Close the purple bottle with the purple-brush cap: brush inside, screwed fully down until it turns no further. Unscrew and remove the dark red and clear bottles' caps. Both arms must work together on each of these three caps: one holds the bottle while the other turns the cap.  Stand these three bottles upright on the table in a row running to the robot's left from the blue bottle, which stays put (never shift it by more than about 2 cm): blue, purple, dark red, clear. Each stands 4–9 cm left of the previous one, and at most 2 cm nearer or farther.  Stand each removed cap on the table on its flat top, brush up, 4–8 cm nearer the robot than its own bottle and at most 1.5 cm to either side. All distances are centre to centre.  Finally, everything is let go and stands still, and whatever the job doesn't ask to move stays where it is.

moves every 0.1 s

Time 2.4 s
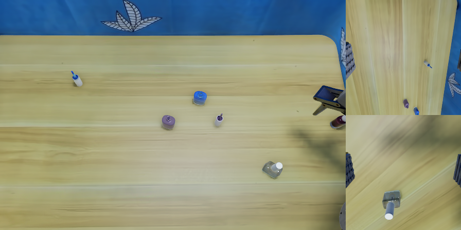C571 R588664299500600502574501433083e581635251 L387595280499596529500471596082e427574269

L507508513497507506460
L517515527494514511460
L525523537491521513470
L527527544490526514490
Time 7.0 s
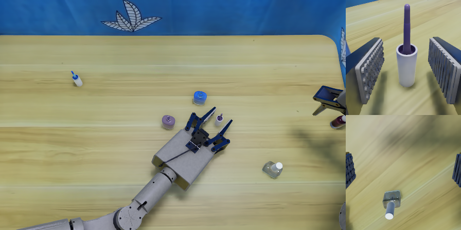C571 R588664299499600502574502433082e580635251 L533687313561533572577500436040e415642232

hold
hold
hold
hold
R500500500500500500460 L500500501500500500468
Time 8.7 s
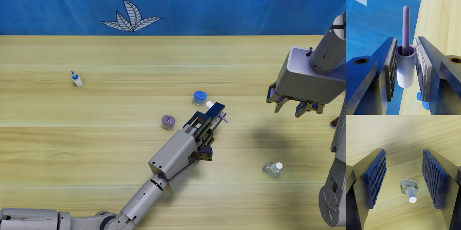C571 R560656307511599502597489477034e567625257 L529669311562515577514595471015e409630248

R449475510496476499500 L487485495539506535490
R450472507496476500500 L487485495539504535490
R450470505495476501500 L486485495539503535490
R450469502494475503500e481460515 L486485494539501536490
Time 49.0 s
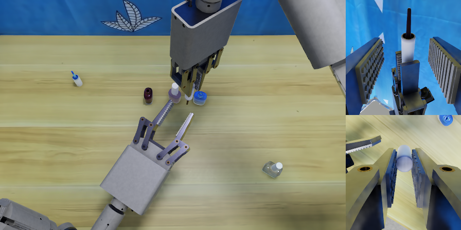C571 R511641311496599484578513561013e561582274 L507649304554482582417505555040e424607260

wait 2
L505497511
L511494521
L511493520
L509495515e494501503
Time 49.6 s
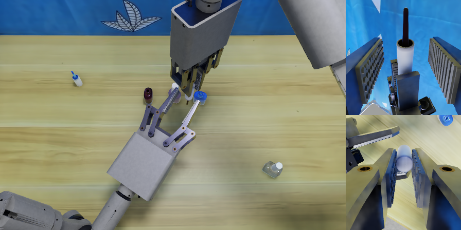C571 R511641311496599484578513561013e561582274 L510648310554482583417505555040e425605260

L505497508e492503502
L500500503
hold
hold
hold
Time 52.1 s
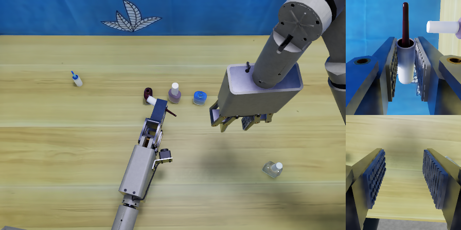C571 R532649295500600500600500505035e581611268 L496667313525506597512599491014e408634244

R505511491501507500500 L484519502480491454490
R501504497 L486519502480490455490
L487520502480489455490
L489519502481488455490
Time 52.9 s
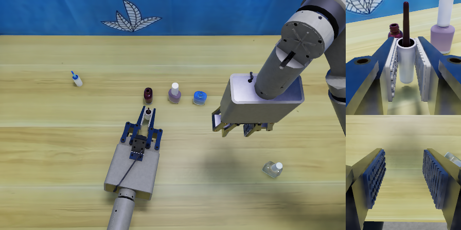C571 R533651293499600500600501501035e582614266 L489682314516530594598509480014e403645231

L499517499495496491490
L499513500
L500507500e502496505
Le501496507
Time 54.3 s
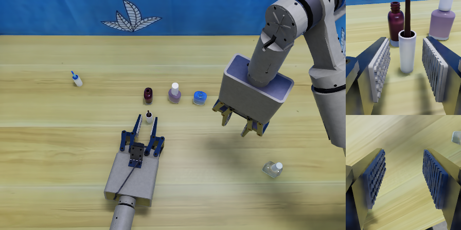C571 R535660298504600493579493439035e576618263 L488686309515533593599500484029e403646230

R507523506497549494500 L496492476e495500502
R510520502498549494500 L498492484
R512517498499548494500 L499493491
R516514492500548494500 L499496497
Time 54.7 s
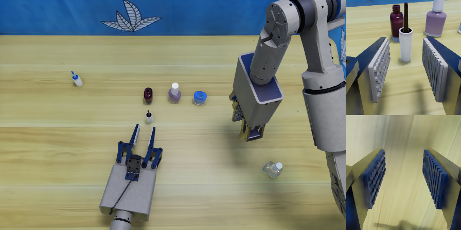C571 R541668299506599488514487402035e572624259 L487683303515533593599500484029e402646230

R519511487501549494500
R522508481503549494500 Le501495508
R525505477504549494500 Le501494510
R527503475504548495500 L501497500
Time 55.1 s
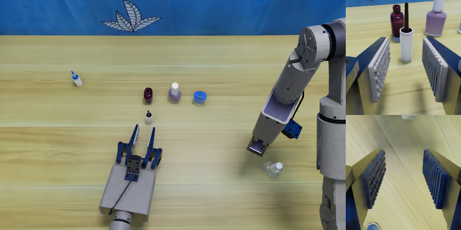C571 R550670292506599488449492414035e571633251 L487683303515533593599501483029e402645232

R528502474505547496500
R525502476505541498500
R521501479504535499500
R511501489502519499500 Le502495508
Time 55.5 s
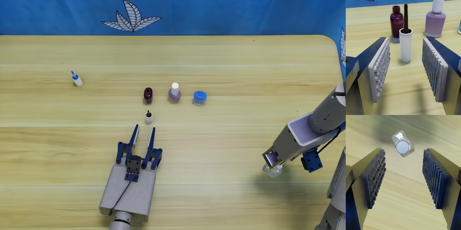C571 R561671283503600492408500461035e570641242 L487683303516532593599501483029e402645232

R502501497501504500500 Le501495507
hold
hold
hold
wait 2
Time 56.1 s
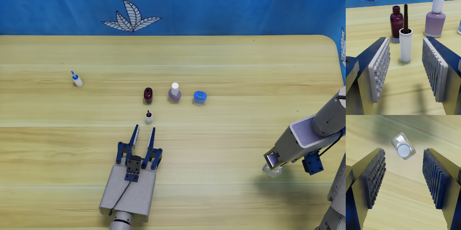C571 R561671282503600493406500465035e570642241 L487683303516532593599501483029e402644234

hold
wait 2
R501512498
R503525496
R502524494
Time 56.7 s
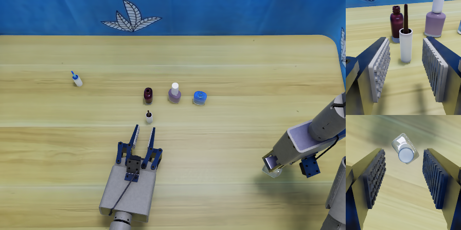C571 R562677281503600493406500465035e570645237 L487683303516532593599501483029e402644234

R501517496
R500508499e493502494
R500502499e493500498
hold
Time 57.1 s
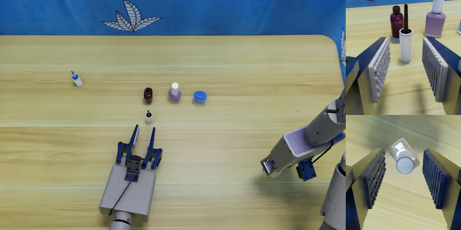C571 R562680280503600493407500464035e569646234 L487683303516532593599501483029e402644234

hold
hold
R500500500499500500472 L517501501499507500520
R499500500499500500472 L535502502499515500520
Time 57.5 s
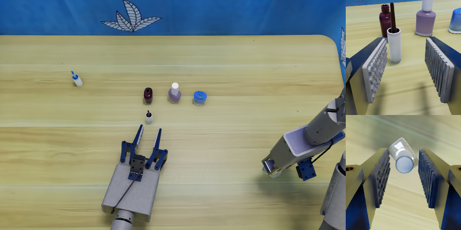C571 R562680281503600492407500464020e569646235 L492684303523533591597500476040e402643236

R499500501500500500481 L547500504500520500515
R500500500500500500494 L554500504501523500500
R500490500500499500494 L547499505501521500500
R499480501500498500494 L540498505501518501500
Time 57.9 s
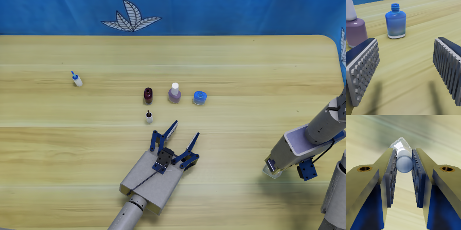C571 R562678280503600492407500463014e569645236 L513684304550534580585499447048e401637244

R490484513501479500490 L521498504501509500500
R481493523502461501490 L504498503
R471499532501459501490
R463502540501462500490
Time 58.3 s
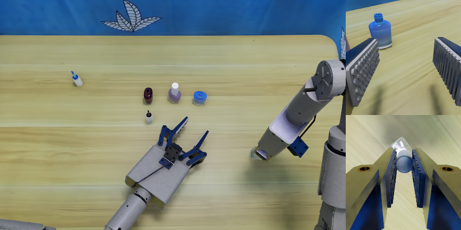C571 R552675291505600496437500422014e570639244 L517683305554532577582500443048e402634246

R458499541501465500490
R458497540500467500490
R457491539500465499490e489462532
R456486536500463498490e487456532
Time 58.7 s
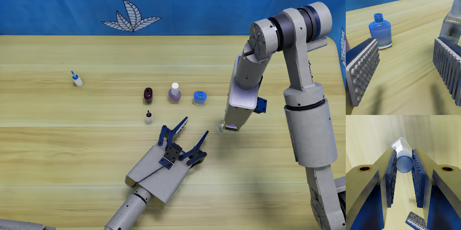C571 R535674306506600499480500402014e565628255 L517683305554532577582500443048e402634246

R462486524500460498490 Le502495505
R466488512500457498490 Le502495505
R473498492500476498490
R478506477500495499490
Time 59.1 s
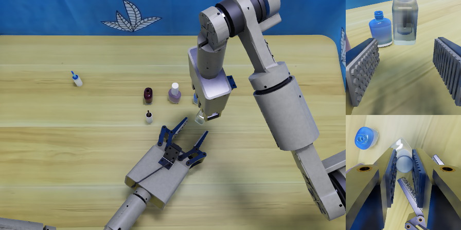C571 R521670311508600504531501405014e560617261 L517684305554533577582500443048e402633247

R482509476
R487507482
R493504490e503503499
R498502497e505499502
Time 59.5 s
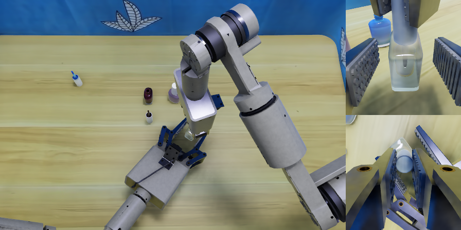C571 R515673302508600502532500405014e558621257 L517684305554533577582500443048e402633247

R502500501
hold
hold
L499499499500500500464
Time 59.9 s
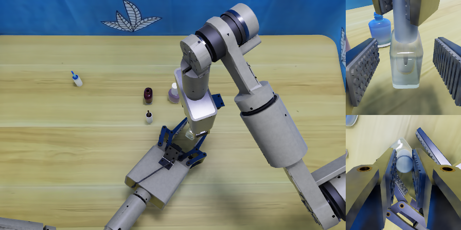C571 R515673303508600503532500405014e559621258 L517684305554533577582500443043e402633247

L498497498500500500464
L499498498500500500474
L500500499500500501492
L500500500500500500492
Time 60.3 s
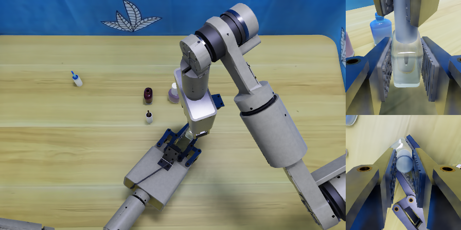C571 R515673303508600503532500405014e559621258 L516683305554533577582500443022e402633247

L500500500500500500492
R500500500500484500490
R500500501501468500490
R502500501501457500490
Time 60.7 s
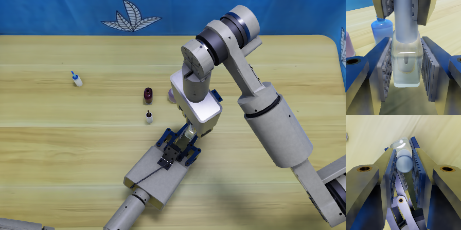C571 R515673303506600506561501421014e563620259 L516683305554533578582500443022e402633247

R502500501500449500490e529493512
R502500501500447500490e529490512
R503499502501447499490
R502498502501447499490
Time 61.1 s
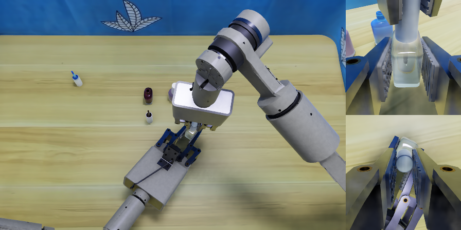C571 R515673303500600509600501491014e574617263 L516683305554533578582500443022e402633247

R502498501500448500490 Le501495505
R502498501500448500490 Le501495505
R502499501501448500490
R501498501501448500490
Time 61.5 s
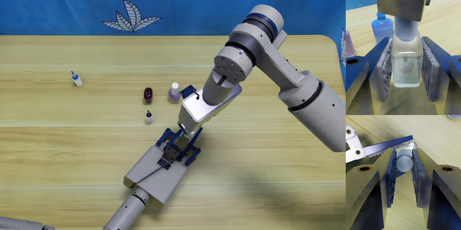C571 R515672303493600507574500567014e583611267 L516683305554533578582500443022e402632248

R502498501500447500490
R501495501500447500490
R501493501500448500490
R501495501500472500490
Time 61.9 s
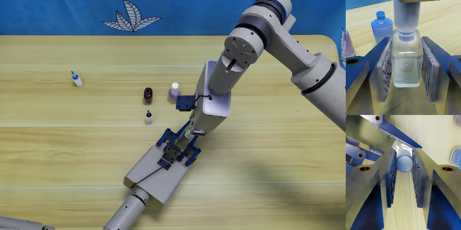C571 R515670303490600501508500600014e586605270 L516683305554533578582500443022e402632248

R501498501500495500490e498501500
Re497504499
hold
hold
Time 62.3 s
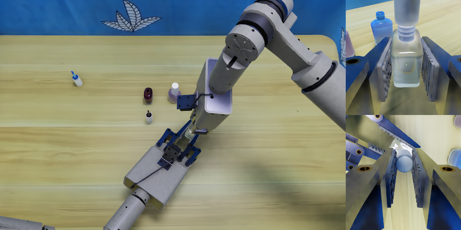C571 R515670303490600501506500600014e586604271 L516683305554533577582500443022e402632248

hold
R500487500
R500474500
R499463502499503499490
R499459503498506498490
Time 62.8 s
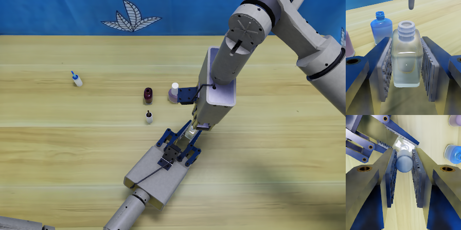C571 R516659303492600499509501600014e584598273 L516683305554533577582500443022e403632248

R493459512495515498490 L494492510500495500490
R490462520492522499490 L489485519500489500490
R488466519491522502490 L480478524500486500490
R489471516492521504490 L471474526499486500490
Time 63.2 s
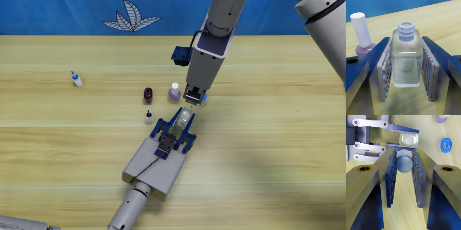C571 R512646309491599491534511593014e575587275 L511678311543533584589501454022e405631249

R493484509496512503490 L461478526499487500490
R497495503 L453483525500487500490
L449493523500488500490
L448500521500489500490
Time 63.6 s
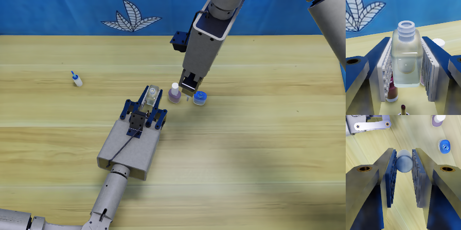C571 R511641312487599489544515589014e573584276 L492670322526533591596500472022e398630251

L448512518501488500490
L450521516501488500490
L463532510500490500490
L474536507500491500490
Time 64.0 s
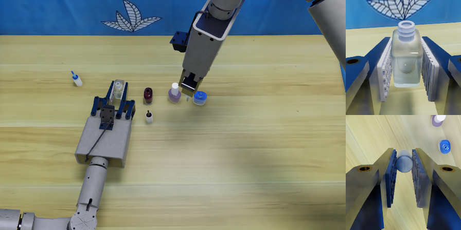C571 R511641312487599489544515589014e573584276 L470680329508532594600500491022e393634248

L487531502500494501490
L496525500500497500490e510511486
L501518499e507508490
L499513499
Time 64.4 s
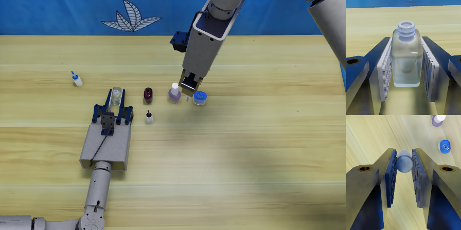C571 R511641312487599489544515589014e573584276 L468690329504533594600500495022e396638243

L500506499
hold
hold
hold
hold
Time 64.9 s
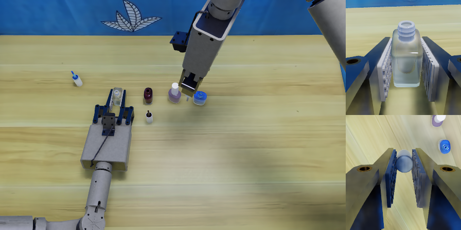C571 R511641312487599489544515589014e573584276 L468690329505532595600500495022e396638243

L500500500500500500521
L500500500500500500521
L499496487500500500518
L498491474500500500505
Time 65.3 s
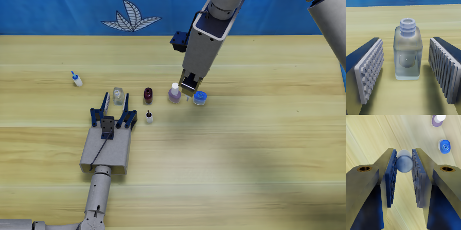C571 R511641312487599489544515589014e573584276 L468689325505532595600500495041e396638242

L499489470502504514500
L499488472505508527500
L505482476507512537500
L508478480509514545500
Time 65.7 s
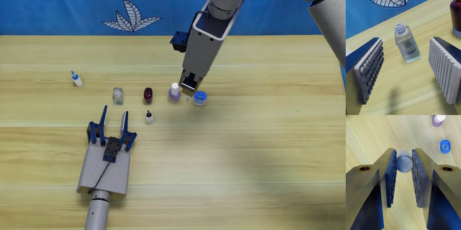C571 R511641312487599489544515589014e573584276 L469683314504527596588546484041e397637243

L513473485510515546500
L517471487510515546500
L521469491512514546500e518483513
L523469492513514545500e517483512
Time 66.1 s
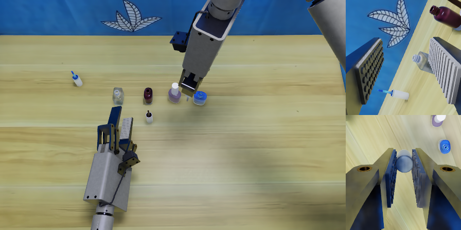C571 R511641312487599489544515589014e573584276 L476671309509516598531593481041e404630250

L525471493515514545500
L527471495516515545500
L529473497518514544500
L530475497520514543500e519476511
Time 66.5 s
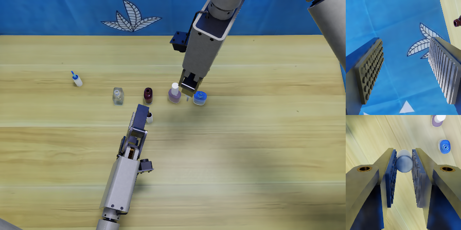C571 R511641312487599489544515589014e573584276 L487660307524504597462592506041e413619256

L531478497523513543500e517479508
L530481497525512542500
L530484496527511540500
L529485496528511538500
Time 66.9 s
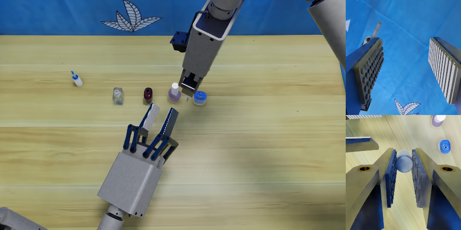C571 R511641312487599489544515589014e573584276 L500652305542489590421544543041e421610259

L524488495526509532500e510487503
L520489496524507527500e504492502
L509496499512503514500
L502498500503501503500
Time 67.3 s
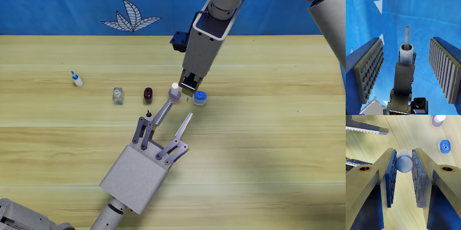C571 R511641312487599489544515589014e573584276 L506649304554483583417505555041e425606260

hold
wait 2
L506495511
L512491522
L512490521
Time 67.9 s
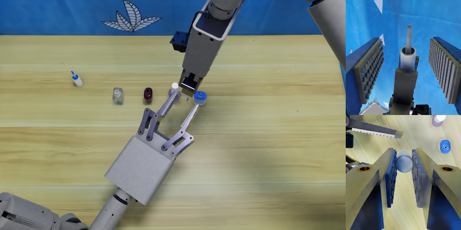C571 R511641312487599489544515589014e573584276 L510647309554483582417505556041e425604260

L510494516e494502502
L505498508e493506501
L499500503
hold
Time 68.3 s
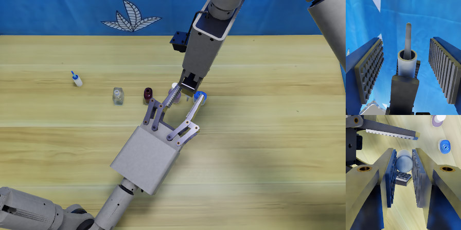C571 R511641312487599489544515589014e573584276 L512646312554483582417505556041e424604261

hold
hold
L500500500500500500467
L500500500500500500467
L500500500500500500477
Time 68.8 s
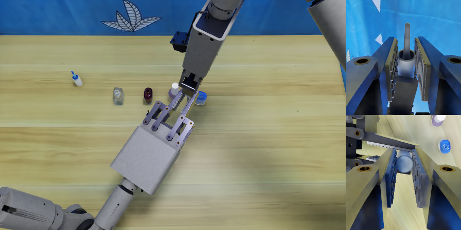C571 R511641311487599489544515589014e573584276 L511646313554483582417505556015e424604261

L500500500500500500494
L500500500500500500494
L500500500500500500494
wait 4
R500500500500500500523
R500500500500500500523
